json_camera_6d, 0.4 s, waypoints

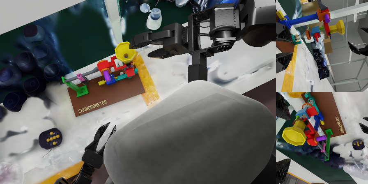R 2 -127 575, -74 8 67, -68 -12 -73, 84. L -108 139 740, 49 -86 17, 85 51 12, 21. Camera 873, 0 -20 -98
{"right": {"position": [0.002, -0.127, 0.575], "rotation": [-0.026, 0.989, -0.143, -0.676, -0.123, -0.727], "gripper": 0.084}, "left": {"position": [-0.108, 0.139, 0.740], "rotation": [0.195, -0.088, -0.977, 0.852, 0.509, 0.124], "gripper": 0.021}}

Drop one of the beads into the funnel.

{"right": {"position": [0.034, -0.087, 0.678], "rotation": [-0.121, 0.975, -0.186, -0.263, -0.212, -0.941], "gripper": 0.084}, "left": {"position": [-0.108, 0.139, 0.740], "rotation": [0.194, -0.089, -0.977, 0.851, 0.510, 0.123], "gripper": 0.021}}
